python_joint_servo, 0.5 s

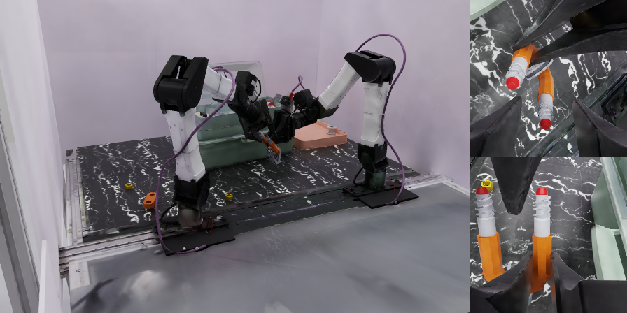R joints 17 93 39 21 -76 -36, 264 -54 119, -10 98 -14, 99 11 7, 17. L joints -51 80 54 -11 6 -35, 220 -26 156, 42 -68 -60, -46 -73 51, 51. Camera -919 553 583, 86 -35 -37, -38 -93 0
right.servo_j([0.305, 1.625, 0.687, 0.363, -1.323, -0.635])
right.gripper.move(0.017)
left.servo_j([-0.886, 1.391, 0.943, -0.197, 0.108, -0.611])
left.gripper.move(0.051)

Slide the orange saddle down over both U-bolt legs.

right.gripper.move(0.000)
left.servo_j([-0.764, 1.138, 0.900, -0.588, 0.210, -0.445])
